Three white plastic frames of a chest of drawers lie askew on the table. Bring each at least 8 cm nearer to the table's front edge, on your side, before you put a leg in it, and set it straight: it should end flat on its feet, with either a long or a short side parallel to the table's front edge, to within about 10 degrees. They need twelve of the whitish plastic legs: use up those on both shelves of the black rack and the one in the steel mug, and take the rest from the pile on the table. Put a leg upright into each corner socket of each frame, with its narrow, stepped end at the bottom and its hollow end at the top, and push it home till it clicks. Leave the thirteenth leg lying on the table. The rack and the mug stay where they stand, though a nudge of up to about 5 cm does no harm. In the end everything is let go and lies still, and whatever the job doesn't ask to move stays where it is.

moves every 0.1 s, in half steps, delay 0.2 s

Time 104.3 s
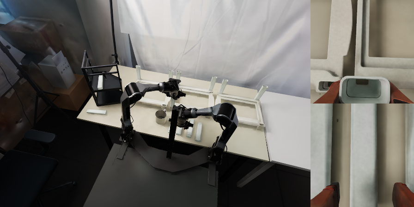C549 R546750413511596527595498470053 L533719460510587549597501478036

R499546519507500502500 L503500497500500500525
R499536513 L501500498500500500525
R500522508503500503460 L503500497500500500521
R501512504502500501460
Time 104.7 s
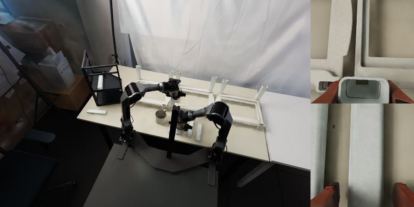C549 R546759416511594532596498471053 L533719460510587549598501478047

R501504504501502502461
R500504500499502502466
R500504500499500502466
R502504499499500502466
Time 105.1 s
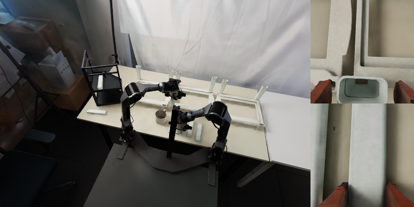C549 R546761417511594533596499472034 L533719460511587549598501478059

R502504499 L498488492
R504504499 L496474487
R504504499 L490450474
R504504499 L484428465499498496500
R504504499 L460430470491488484500
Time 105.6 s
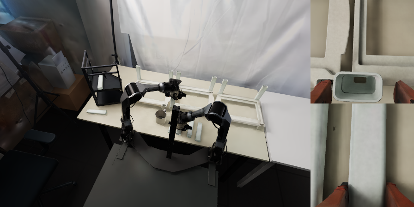C549 R546761417511594533596499472034 L533718459511587549597501477059

R504504499 L438442478483476471500
R504488499 L410464492472458462500
R504474499 L389482505466444460500
R510450499499506502490 L382494511465436458500
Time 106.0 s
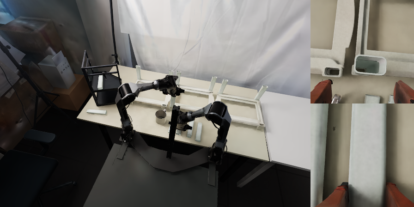C549 R546761417510594533596499472034 L527707455516587547598490485059

R515428502499512502490 L385500512468432459500
R542420509495532510490 L387502512472430460500
R568422512490550515490 L387504514474428462500
R595430512487564518490 L389504513480426460500
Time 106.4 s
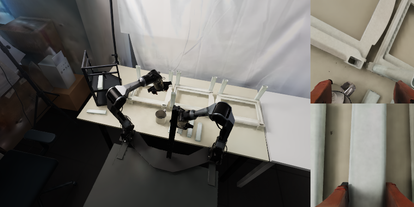C549 R548755417511594531595500467034 L507705457519591538592470525059

R609438510487572518490 L392504514483426461500
R617446510489574520490 L394504514487424462500
R623452506491576519490 L394504514490424463500
R624456506493574521490 L394504514495424462500
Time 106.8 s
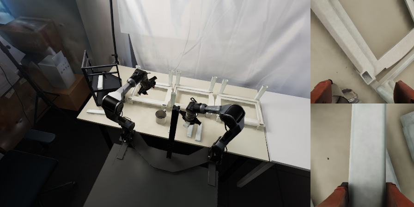C549 R563744420512597522576505435034 L487705460521591537565459563059

R624456506497574520490 L396504513498424463500
R624456504503572518490 L398502513502422462500
R624456504507572519490 L399502512504422463500
R623454506511572518490 L399500512508422462496
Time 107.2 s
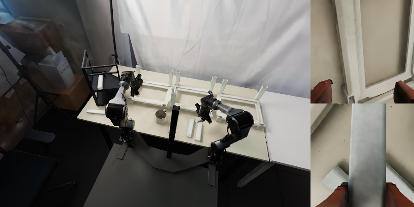C549 R585737422510599514540509409034 L468706463520588543523453585059

R624452510516572518490 L399500512512422463500
R624450510521570517490 L399500512516424462500
R624450510526568518490 L398500513518424460500
R624448510530568516490 L398498513519426459500
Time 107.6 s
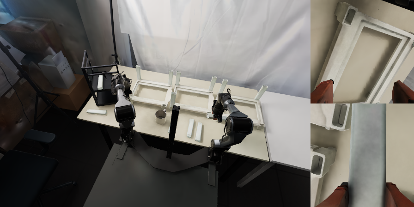C549 R604733423507599514501514401034 L453707464515584552480451585056

R624448510534568515490 L398498513521426458500
R626450510536566517490 L396502513523428456500
R628452511538566516490 L393504512526428453500
R630450511542564517490 L389506513529432450500
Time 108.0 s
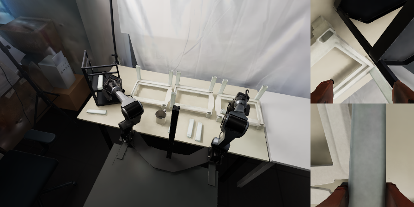C549 R627725423506597525455525414034 L433706466504575567433452557056

R630450511546564516490 L385506514531434447500
R631448508550562515490 L386504516533438449500
R633448508552560516490 L387502514535440448500
R633450506555558518490 L401500512533450455500
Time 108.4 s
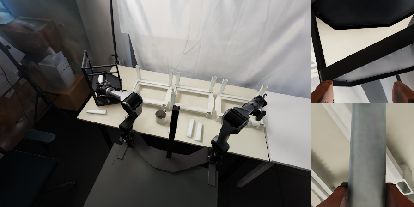C549 R648720423508590542423533445034 L415708467495565576407470520056

R632450504557556517490 L413498508532456460500
R629454500559554518490 L438496508525470472500
R630456498559552518490 L454494505520478482500
R618468497557546517490 L474492503512488490500
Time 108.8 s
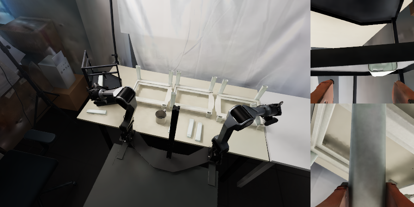C549 R668715423515577561406531484034 L400710469487555583401494489056

R605480497552540514490 L484492502507494496500
R575506499538526508490 L490492503
R550524500525516501490 L492492502
R527528501514508498490 L492492502
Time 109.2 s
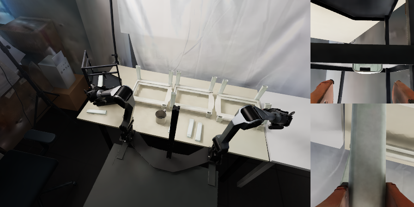C549 R686714422524561576403519516034 L396710469485552584402500482056

R513526501508504498490 L492494502
R508512500505502496490 L494494502
R508498500505502494490 L496496501
R508492500503502495490
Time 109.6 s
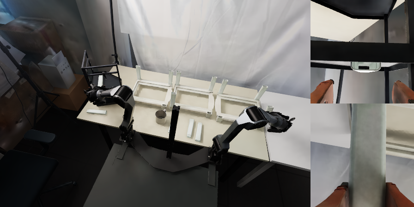C549 R690720422527556579404516522034 L396709470484551585402501482056

R506490500
R506490500
R506490500
R504490501
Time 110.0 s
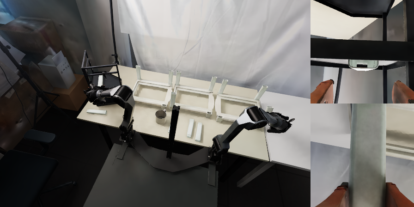C549 R690720422528555579404517522034 L395709470484550585402501481056

R504492499
R502494499
R502494499
R502496499
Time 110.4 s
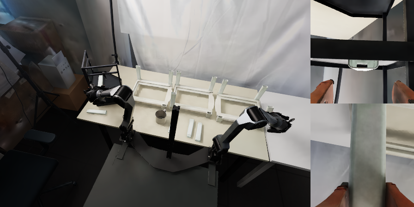C549 R691720422528554579404517523034 L395709470484550585402501481056

R500496500
R502496499
R502496499
R500496500
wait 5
R500514500 L498506509
R499528498498500499490 L497512518
R497532497 L493522535501500502493
R493534496495500504490 L489532549501498502493
R491530507495500506490 L486534552
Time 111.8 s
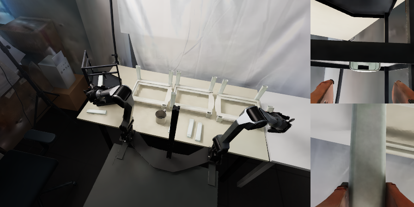C549 R691720422530554579405520523034 L395710471485550585402501482054

R492526517498500507490 L485530550
R486526525498500507490 L488522539
R478526531500500506490 L490516532
R470524527500500506490 L495510518
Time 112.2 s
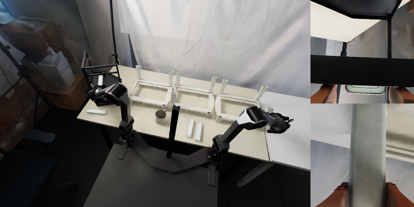C549 R691722422531555578405521523034 L394715479485550585402502482050

R469522521500500506490 L496504509
R471516517 L499502502499500502460
R470516513 L501502502498500501460
R477512507504496505490 L501502502498500501465
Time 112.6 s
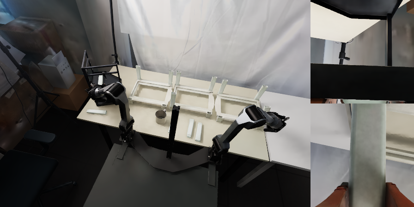C549 R689724426531555577405520525034 L393717482484549585402501481043

R482508501506496507490 L501502502498500501465
R493508490515494510490 L500502500498500501465
R501510481523492514490
R509512473528492517490
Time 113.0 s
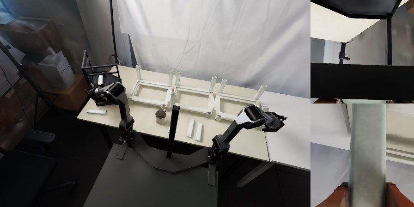C549 R687724426531554578405519525034 L393717482484550585402501481036

R514512469530494516490
R519514463528496517490 L502490499502500501490
R521518458525496516490 L502480499507500502490
R510540468511496516490 L502472499509500502490
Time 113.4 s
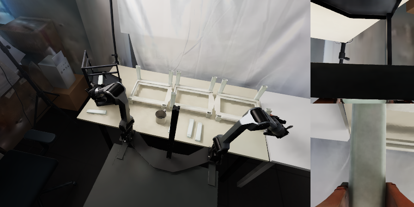C549 R689724421525544586403508524034 L393717482484550585402501481036

R495562476498496515490 L502464499511500503490
R485576484488498516490 L502466499509500502490
R480588483482498518490 L500474500509500502490
R481578485484498515490 L502476487504500501490
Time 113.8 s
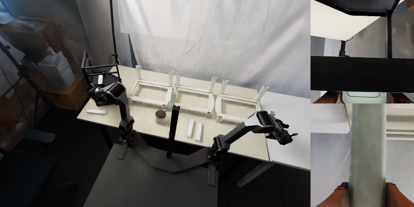C549 R692725417522537590403501523034 L393715483484548586402500481036

R480574487485498515490 L505476476500500500490
R480574487485498515490 L513476444498500499490
R480574487486498517490 L520478417496502499490
R482574487486498517490 L529478406491504505490
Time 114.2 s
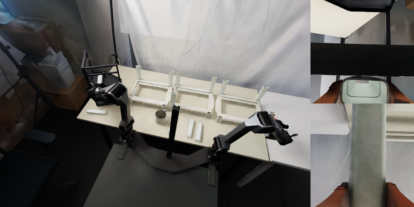C549 R691725417522537590403501523034 L393712480483548586402500481036

R482574487486498517490 L538480408486506510490
R482574487486500517490 L553470416477512528490
R480574487484500517490 L562460420467518545490
R480574487484500515490 L569456428460522557490
